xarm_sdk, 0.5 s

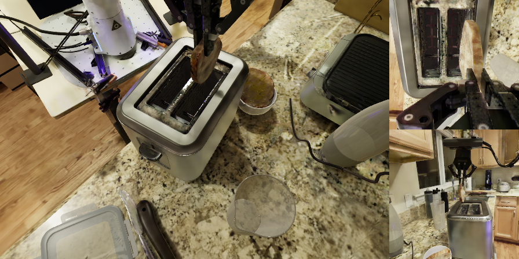R 531 -34 313, 13 -3 -99, 93 36 11, 12. Camera 727 -213 549, -36 29 -89, 63 77 0
arm.set_servo_cartesian([531.1, -34.1, 313.1, 173.8, 4.4, 110.6])
arm.set_gripper_position(112)

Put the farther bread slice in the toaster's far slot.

arm.set_servo_cartesian([527.3, -49.1, 311.3, 173.7, 4.1, 112.2])
arm.set_gripper_position(106)
